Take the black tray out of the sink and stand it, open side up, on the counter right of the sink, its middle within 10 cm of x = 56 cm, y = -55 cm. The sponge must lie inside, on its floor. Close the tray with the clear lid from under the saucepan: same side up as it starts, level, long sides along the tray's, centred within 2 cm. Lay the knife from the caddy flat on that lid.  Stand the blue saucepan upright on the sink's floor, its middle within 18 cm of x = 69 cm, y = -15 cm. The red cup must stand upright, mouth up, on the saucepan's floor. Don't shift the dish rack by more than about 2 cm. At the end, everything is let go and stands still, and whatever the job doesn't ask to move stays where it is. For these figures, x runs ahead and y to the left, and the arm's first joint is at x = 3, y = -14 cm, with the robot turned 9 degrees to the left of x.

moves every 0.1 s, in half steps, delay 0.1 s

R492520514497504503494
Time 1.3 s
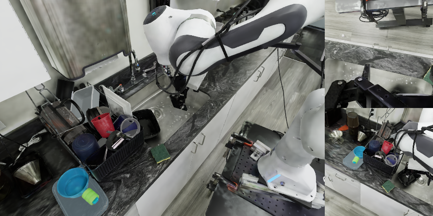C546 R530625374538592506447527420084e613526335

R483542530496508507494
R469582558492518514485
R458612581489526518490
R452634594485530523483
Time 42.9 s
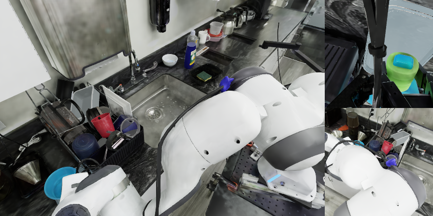C546 R429675304466585540447518417041e555570309

R501508502
R498506499
R495502496
R493500496
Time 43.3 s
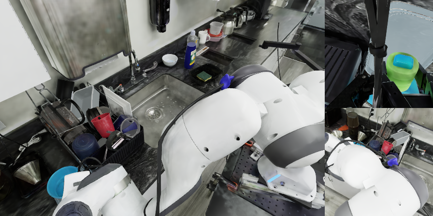C546 R431676305468586540446518418041e555569310

R492500498
R492500498
R492500498
R492500498
R492500498
R494500500
R496500501
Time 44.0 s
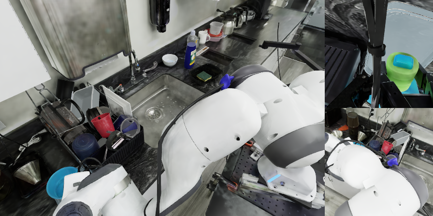C546 R430676304467586539447518417041e555569310

R496500501
R496500501
R496500501
R498502501
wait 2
R489484503501488502490
R480464503501476502490
R468430509502454501490
R464398517502438499490
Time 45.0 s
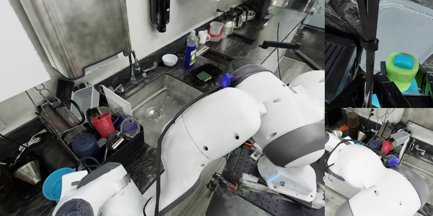C546 R427674304463586537452516414041e555569311

R471374527502426499490
R484364535502420499490
R506364552503416497490
R524368561503416497490
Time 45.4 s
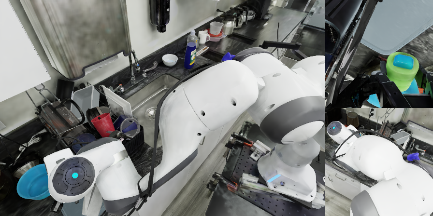C546 R418657308452585523483517403041e556562321

R549374583501416496490
R564380594501420496490
R565414571503440497490
R579422581502444499490
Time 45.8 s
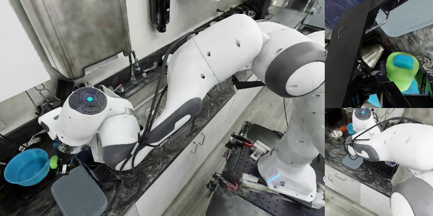C546 R418639322447585503521516404041e563552338

R590428584502444499490
R603430603502442499490
R613428628504446499490
R624436640507452498490
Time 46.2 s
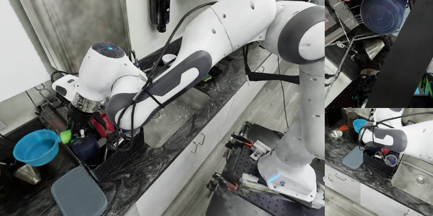C546 R426627339447584488545516412041e573544351

R629446635507456496490
R634454628506460495490
R633462624506464495490
R631468623506466495490
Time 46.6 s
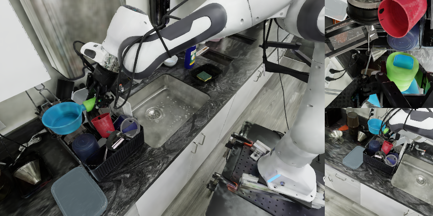C546 R440617364449584479561517423041e587538360

R630472625506468495490
R628480627506470495490
R626486626504472495490
R622498625503472497490
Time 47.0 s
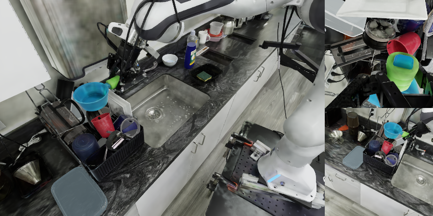C546 R457613388453584474571518432041e596535362

R616504623501474496490
R612520624499476498490
R608532623499478498490
R600560614496480499490
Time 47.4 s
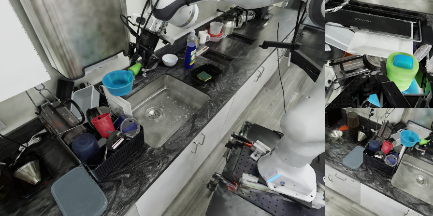C546 R475615411458586471578519440041e601535366

R592584608496482501490
R580616592496486499490
R572638581496488499490
R559660561497494497490
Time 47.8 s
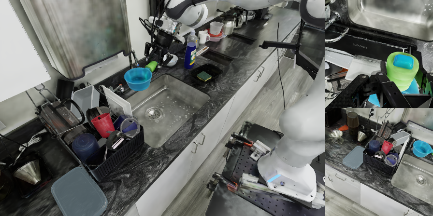C546 R489627429459585468581519444041e604538374

R549674547499498498490
R540686528501502498490
R535690516502504499490
R533692509502506499490
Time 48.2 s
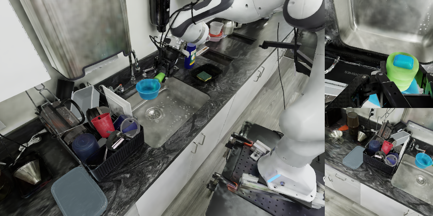C546 R497651439458585467580518443041e604546386

R531690507502506499490
R529690506503508497490
R527688506503506497490
R522680504503506497490
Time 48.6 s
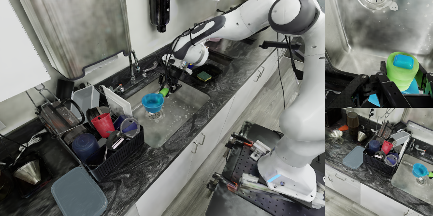C546 R503679442456584470576518438041e604556396

R518672503503504497490
R512656503502502499490
R507642506502502499490
R498624506
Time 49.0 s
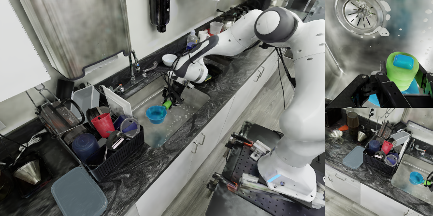C546 R508704443455585472573517434041e602570405

R494612505
R489590501
R487574501504494499490
R485554500504494499490
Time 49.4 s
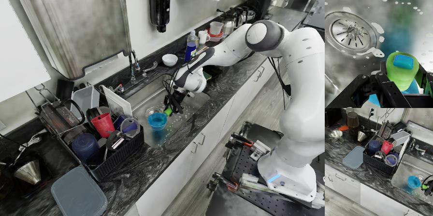C546 R509720443454585472572517432040e601581410

R488540499504494499490
R490524499503494497490
R492514498503494497490
R493508496503494497490
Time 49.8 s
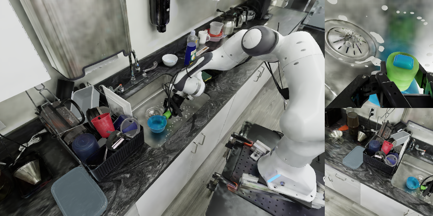C546 R508726444454584473572517432040e600586411

R493504494503494497490
R495504490503494497490
R496506491503494497490
R496506491501494496490
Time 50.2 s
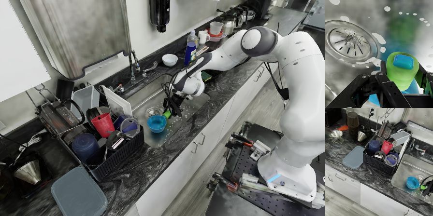C546 R507726444454585473572518433040e600587411

R497504495
hold
hold
R504500499
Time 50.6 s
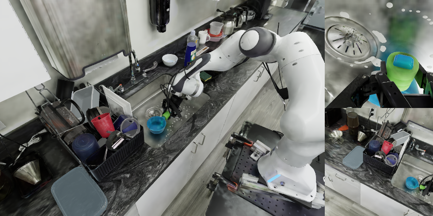C546 R507726443456585473574518435040e598587411

R505500497
R505498497
R505498497
R502498499
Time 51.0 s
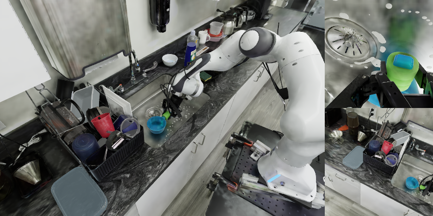C546 R507727443456586473574517435040e598587411

hold
hold
hold
hold
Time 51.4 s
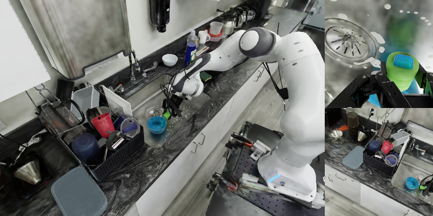C546 R507727443456586472574517435040e598587411

R501498498499502502525
R501498498499502502525
R500498500499502502525
R501498498499500502519
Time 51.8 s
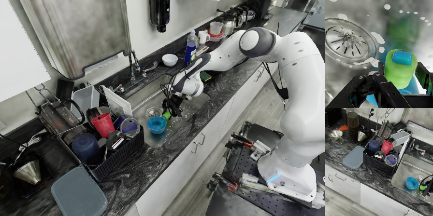C546 R507727443456586472574517435051e598587411

R499498498499500502510
R497498497
R497498495
R497498495
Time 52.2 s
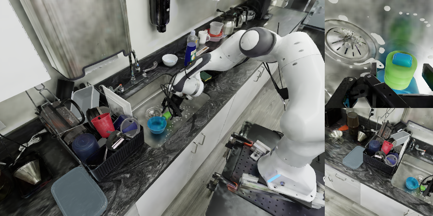C546 R507727444456585472574517434066e598587411

R499500496
hold
hold
hold
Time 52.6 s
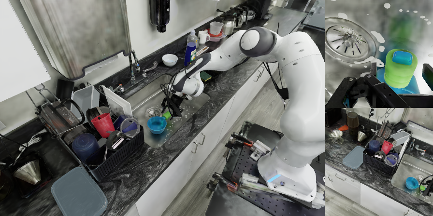C546 R507726443456585472574517434066e599587411

hold
R505472506
R512446510
R515404506503506497500
R518368497503510490500
R509342478502522480493
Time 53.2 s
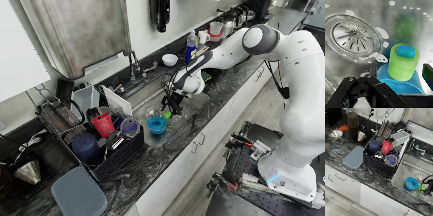C546 R507721445454585473572518433066e600583410

R498328458500530473493
R487320438497540466490
R479318429497546462500
R476318424496552457491
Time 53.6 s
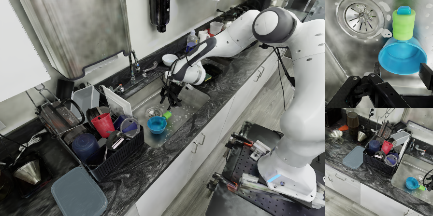C546 R503699441459588478564511424056e599565401

R475316428496554457495
R473314430495558459491
R471314433495560461495
R471320435495564461492
